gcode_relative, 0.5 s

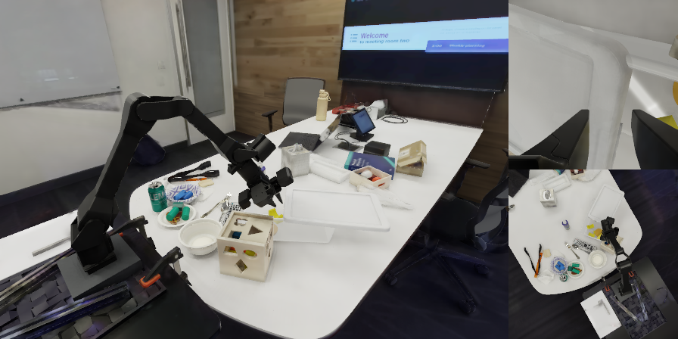R 484 -145 175, 49 -31 -82, -53 64 -56, 21. Camera -58 -579 638, 64 63 -45, 69 -72 -2

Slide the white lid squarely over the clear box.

G91 G1 X-1.4 Y-0.5 Z-8.7 A3.5 B2.7 C-0.1 S20.7
